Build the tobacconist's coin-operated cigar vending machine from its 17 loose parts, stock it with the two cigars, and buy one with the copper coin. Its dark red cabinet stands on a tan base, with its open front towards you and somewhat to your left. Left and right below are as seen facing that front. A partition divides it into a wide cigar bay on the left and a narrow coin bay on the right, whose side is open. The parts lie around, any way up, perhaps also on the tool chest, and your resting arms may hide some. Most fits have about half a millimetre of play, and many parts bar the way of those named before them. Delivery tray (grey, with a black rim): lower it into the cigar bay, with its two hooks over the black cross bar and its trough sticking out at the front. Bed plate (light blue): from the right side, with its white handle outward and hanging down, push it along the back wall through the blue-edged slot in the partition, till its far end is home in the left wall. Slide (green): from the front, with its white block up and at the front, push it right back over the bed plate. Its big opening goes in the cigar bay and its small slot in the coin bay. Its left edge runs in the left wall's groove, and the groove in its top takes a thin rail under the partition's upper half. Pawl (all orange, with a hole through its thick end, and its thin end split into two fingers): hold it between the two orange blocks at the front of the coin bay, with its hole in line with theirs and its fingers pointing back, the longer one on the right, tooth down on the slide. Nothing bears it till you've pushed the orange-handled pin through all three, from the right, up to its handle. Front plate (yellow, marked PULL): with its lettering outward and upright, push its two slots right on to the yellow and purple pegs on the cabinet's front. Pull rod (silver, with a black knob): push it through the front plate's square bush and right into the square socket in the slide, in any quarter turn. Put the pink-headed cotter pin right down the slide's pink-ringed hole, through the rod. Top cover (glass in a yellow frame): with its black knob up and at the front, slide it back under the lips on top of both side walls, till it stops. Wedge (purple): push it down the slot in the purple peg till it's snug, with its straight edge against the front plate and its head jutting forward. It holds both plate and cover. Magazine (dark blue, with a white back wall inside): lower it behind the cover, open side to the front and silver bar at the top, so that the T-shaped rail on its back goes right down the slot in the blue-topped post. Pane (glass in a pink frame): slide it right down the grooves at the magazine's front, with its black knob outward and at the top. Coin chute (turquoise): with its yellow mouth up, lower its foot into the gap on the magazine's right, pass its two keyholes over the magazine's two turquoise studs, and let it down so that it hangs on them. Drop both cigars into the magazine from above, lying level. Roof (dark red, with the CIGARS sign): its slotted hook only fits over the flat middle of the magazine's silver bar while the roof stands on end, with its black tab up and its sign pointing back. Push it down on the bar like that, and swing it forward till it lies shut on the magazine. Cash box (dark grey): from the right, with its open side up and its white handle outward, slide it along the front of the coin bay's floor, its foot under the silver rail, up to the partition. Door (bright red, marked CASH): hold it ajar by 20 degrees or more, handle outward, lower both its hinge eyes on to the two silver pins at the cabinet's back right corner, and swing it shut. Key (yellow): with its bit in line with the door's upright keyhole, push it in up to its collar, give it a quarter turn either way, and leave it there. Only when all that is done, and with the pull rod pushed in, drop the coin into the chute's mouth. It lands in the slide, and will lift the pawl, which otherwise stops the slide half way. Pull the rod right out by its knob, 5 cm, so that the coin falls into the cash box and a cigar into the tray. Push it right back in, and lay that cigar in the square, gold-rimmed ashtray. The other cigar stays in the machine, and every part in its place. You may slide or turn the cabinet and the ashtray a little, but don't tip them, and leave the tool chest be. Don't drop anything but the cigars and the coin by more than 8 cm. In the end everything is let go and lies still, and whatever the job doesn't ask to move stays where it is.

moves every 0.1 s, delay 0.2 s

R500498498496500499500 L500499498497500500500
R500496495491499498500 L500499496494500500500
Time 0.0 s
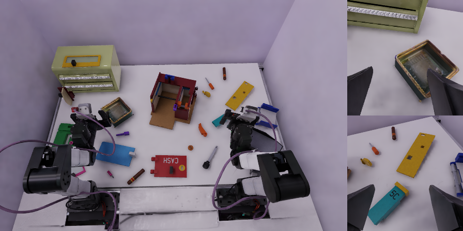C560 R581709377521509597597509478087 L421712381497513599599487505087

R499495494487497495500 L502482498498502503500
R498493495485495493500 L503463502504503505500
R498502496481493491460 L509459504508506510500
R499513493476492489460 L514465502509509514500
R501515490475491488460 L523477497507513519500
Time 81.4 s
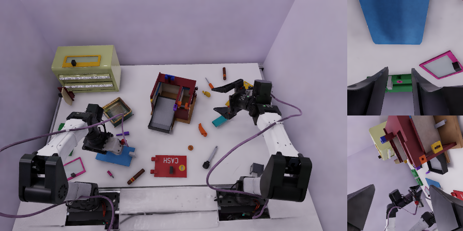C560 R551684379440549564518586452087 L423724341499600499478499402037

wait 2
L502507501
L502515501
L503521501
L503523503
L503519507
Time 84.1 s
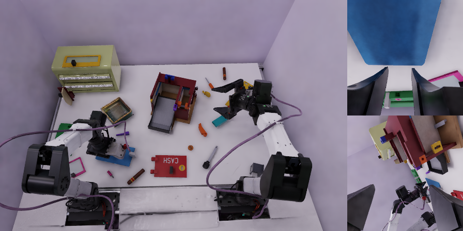C560 R551684379440549564518586452087 L423736341499600499478499402037

L501500499500499500463
L500500499500499500463
L500500499500499500475
hold
hold
hold
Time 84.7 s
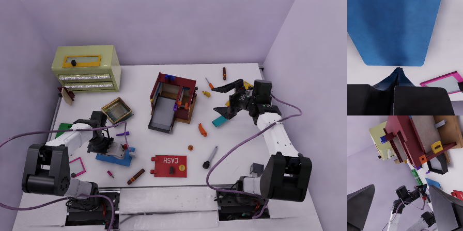C560 R551684379440549564518586452087 L424737341499600499479499402000

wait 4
L500499501500501500537
L500499501500500500537
L500499501500500500532
hold
hold
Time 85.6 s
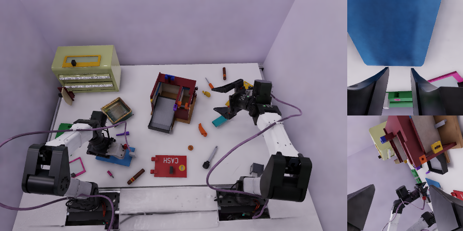C560 R551684379440549564518586452087 L424737341499600499479499402036

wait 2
L499487501
L499475501
L499463501
L498456501
L498469497
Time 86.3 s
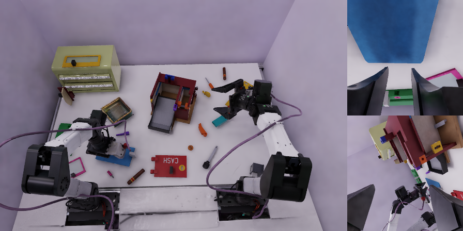C560 R551684379440549564518586452087 L424732342499600500479500402036

L498483493
L499495491497501500500
L499498494
L499498497
L499498498
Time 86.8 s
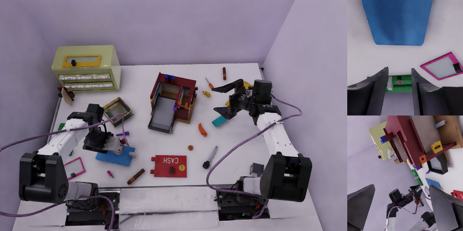C560 R551684379440549564518586452087 L424725342499600500479500402036

L500498499
hold
hold
hold
hold
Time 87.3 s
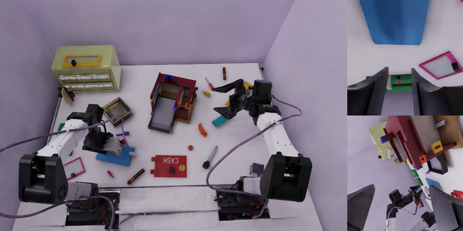C560 R551684379440549564518586452087 L423724341499600500479500402036

L500507500
L501515500
L501522500
L502525500
L502521503
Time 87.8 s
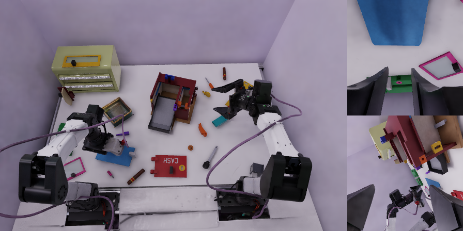C560 R551684379440549564518586452087 L423726340499600499478499402036

L502520504
L502517505
L502517503
L502517503
L501516502
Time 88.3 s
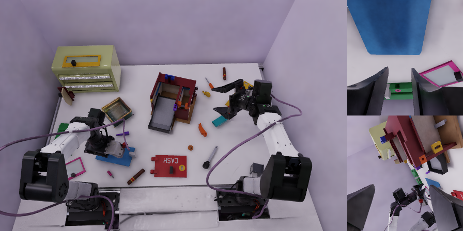C560 R551684379440549564518586452087 L424731341499600500478500402036

L501515502
L501514501
L501512501
L501510500
L501508500
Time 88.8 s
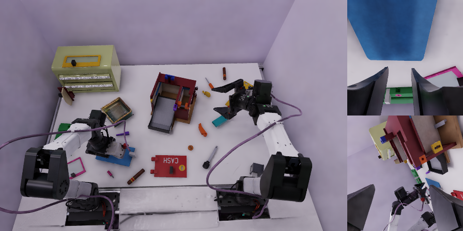C560 R551684379440549564518586452087 L424734341499600501478500402036

L501508499
L501508499
L501508499
L501506499
L501504500
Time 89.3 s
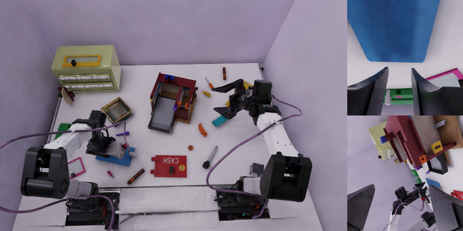C560 R551684379440549564518586452087 L424735341499600500478500402036

hold
hold
hold
hold
L500500499499499500463
